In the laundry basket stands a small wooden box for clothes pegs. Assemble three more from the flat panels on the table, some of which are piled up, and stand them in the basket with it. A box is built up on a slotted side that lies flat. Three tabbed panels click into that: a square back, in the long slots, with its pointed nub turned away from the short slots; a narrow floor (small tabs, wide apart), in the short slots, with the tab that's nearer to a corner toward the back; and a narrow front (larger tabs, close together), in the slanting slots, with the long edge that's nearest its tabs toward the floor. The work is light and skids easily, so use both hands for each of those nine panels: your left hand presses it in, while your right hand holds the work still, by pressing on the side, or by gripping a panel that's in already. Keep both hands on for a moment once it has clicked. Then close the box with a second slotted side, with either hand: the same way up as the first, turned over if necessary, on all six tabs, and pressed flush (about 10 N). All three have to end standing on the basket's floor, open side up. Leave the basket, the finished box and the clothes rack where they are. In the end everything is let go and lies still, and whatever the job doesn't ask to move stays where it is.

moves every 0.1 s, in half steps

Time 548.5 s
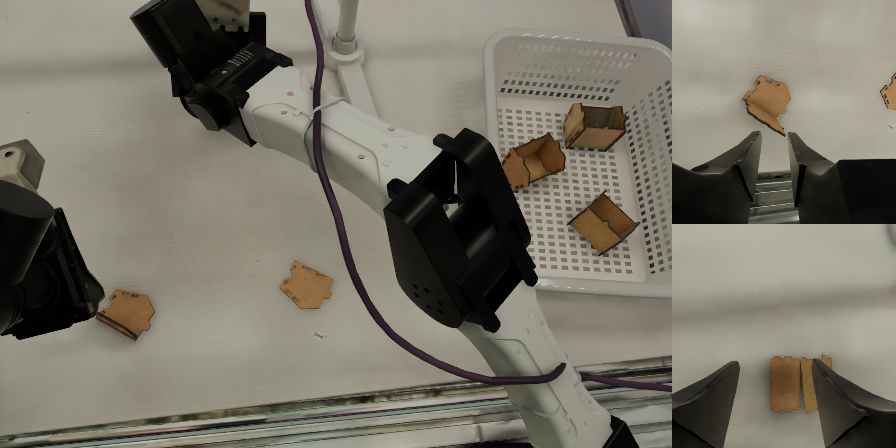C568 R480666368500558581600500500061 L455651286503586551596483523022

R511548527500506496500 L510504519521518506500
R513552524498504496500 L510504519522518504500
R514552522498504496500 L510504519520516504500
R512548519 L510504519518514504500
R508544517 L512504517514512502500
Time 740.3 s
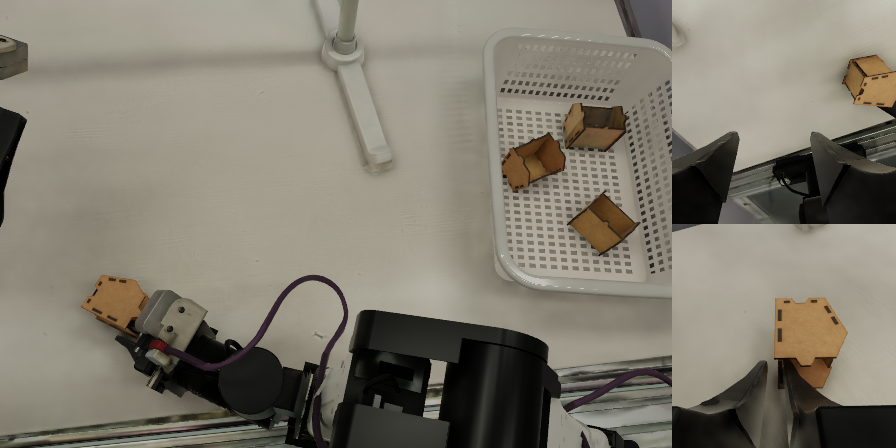C568 R457671282411508544544501590015 L427640302501598520595505470060

R500520504
R500518504
R500512504
R500504504
hold
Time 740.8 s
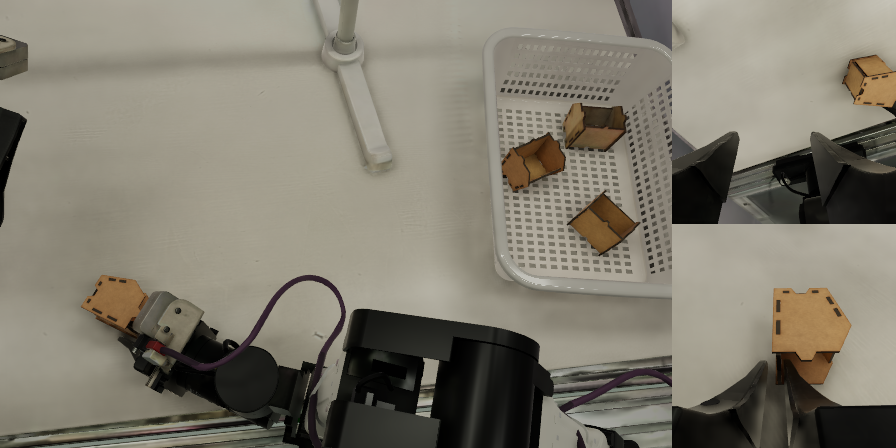C568 R457674283411510544544500590015 L427640302501598520595505470060

hold
hold
R500498500500500502495
R500498500500500502495
R500498500500500502495
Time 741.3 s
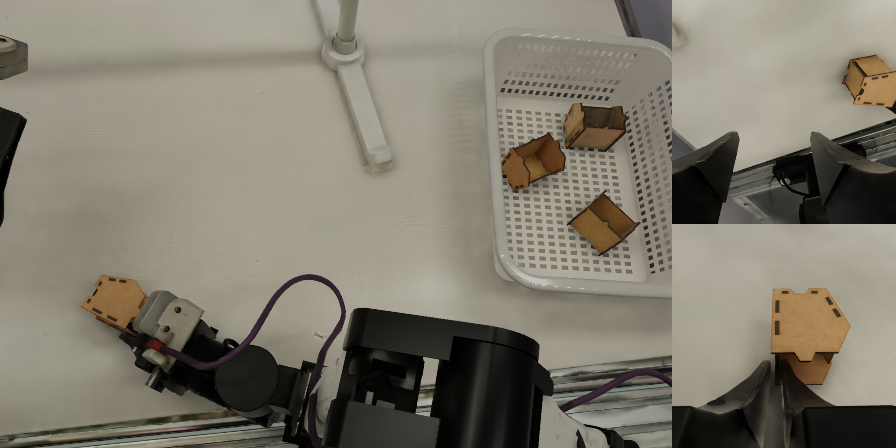C568 R457674283411510544544500590010 L427640302501598520595505470060

hold
hold
R498496500
R498496500500500502493
R498496500500500502493
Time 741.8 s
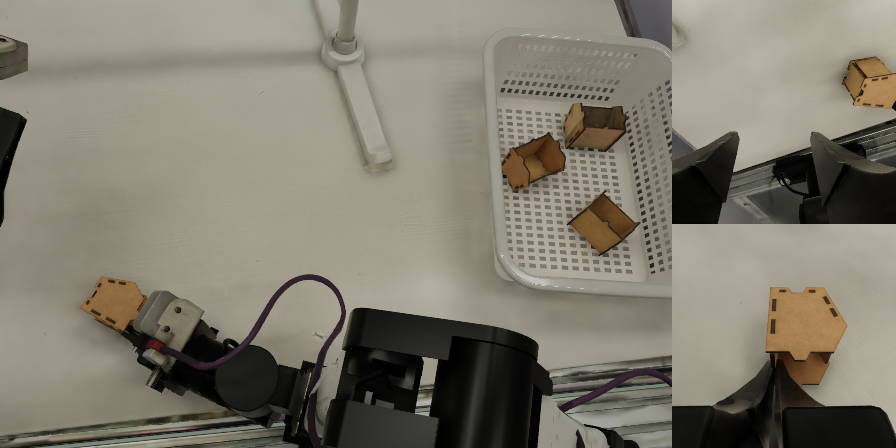C568 R457674283411510544544500590003 L427640302501598520595505470060

R498496500
hold
R500496500498500500500
R500496500496500496499
R510486499491500493499
R520476498483500492499
R550468504469502486499
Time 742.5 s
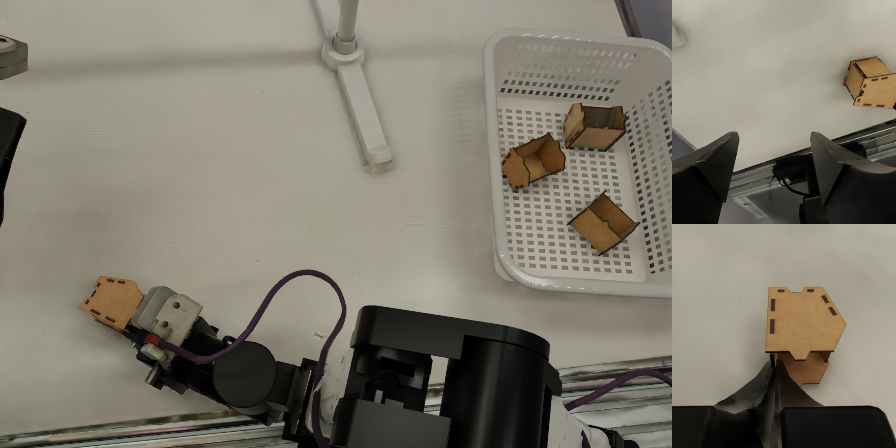C568 R458673283411514544544502590002 L427640302501598520595505470060

R576464506459506485499
R568474504465504488499
R572486504463506486499
R581506499460506481499
R589516498458506477499
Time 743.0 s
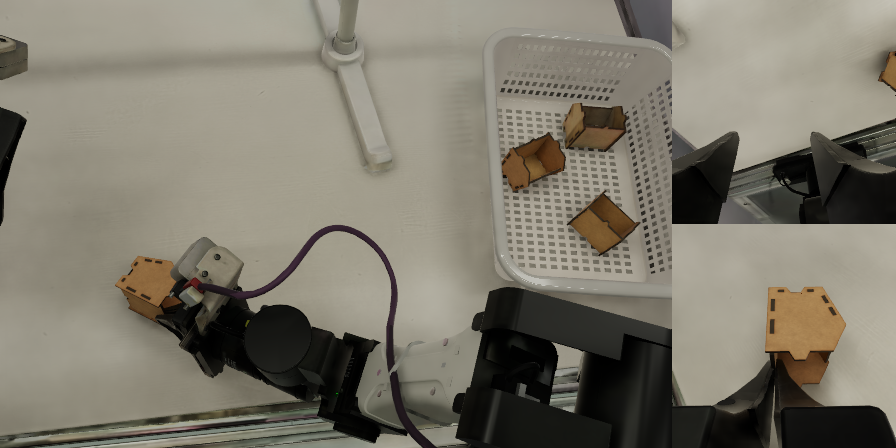C568 R470666286414526544549517586002 L427640302501598520595505470060

R596500503458510479499
R594492503458510483499
R593500496458508481499
R599504495456508479499
R601508493454508479499
